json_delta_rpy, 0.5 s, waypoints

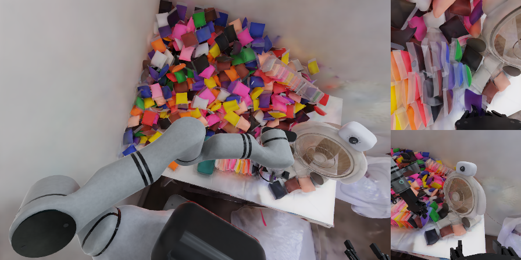R 230 -430 208, 75 28 -60, 37 -93 3, 64. L 343 -189 87, 8 -37 -93, 6 -93 37, 11. Camera 130 37 796, 31 17 -94, 47 -88 -1

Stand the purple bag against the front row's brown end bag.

{"left": {"position": {"x": -1.5, "y": -1.3, "z": -3.0}, "rotation": {"roll": -0.1, "pitch": -0.1, "yaw": -0.1}, "grip": 0.00}}
